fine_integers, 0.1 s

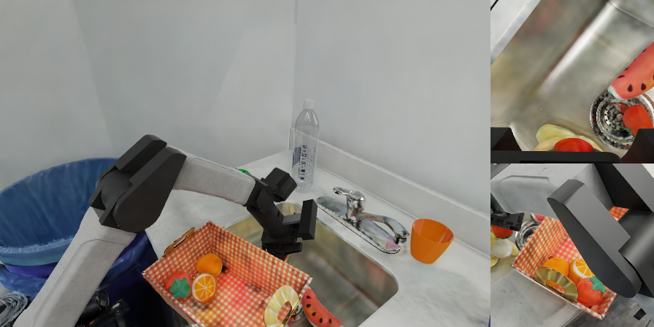R 527 67 -45, 47 -21 -86, -73 -64 -23, 40. Camera 188 -333 515, 45 75 -49, 85 -53 -4
52742,6655,-4525,-27127,13197,-8301,3964

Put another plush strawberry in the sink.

55707,5303,-7018,-26451,13967,-8850,3240
